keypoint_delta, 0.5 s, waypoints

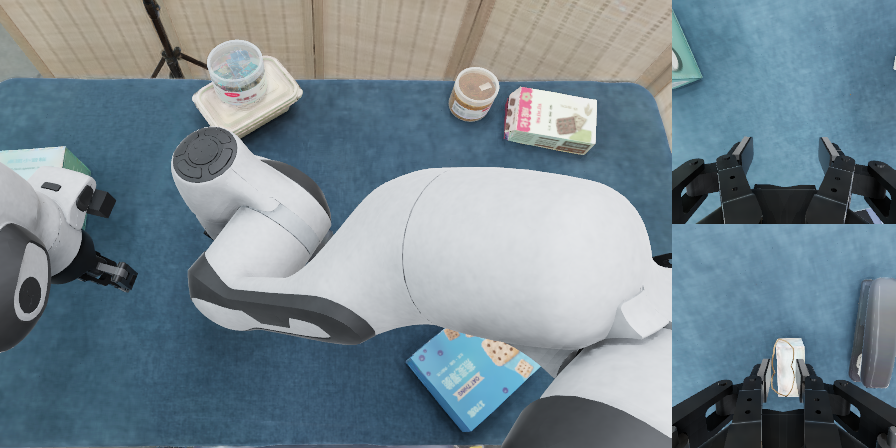R -128 759 242, 1 100 0, 97 -1 -25, 24. L -329 676 175, 0 100 0, 97 0 -24, 58. Camera 827, 1 93 36, 100 -1 0

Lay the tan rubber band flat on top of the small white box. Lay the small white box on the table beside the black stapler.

R501499499499499500499499500 L500499503495500501503500499
